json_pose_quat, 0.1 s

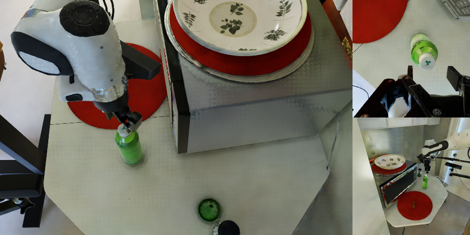R 654 -216 247, -1 0 -100, 79 -62 -1, 59. Camera 778 -551 917, 2 45 -89, 100 -5 0
{"arm": {"position": [0.654, -0.216, 0.247], "rotation": [0.001, -0.900, -0.436, 0.004], "gripper": 0.059}}

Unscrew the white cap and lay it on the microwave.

{"arm": {"position": [0.656, -0.216, 0.222], "rotation": [0.001, -0.900, -0.436, 0.001], "gripper": 0.058}}
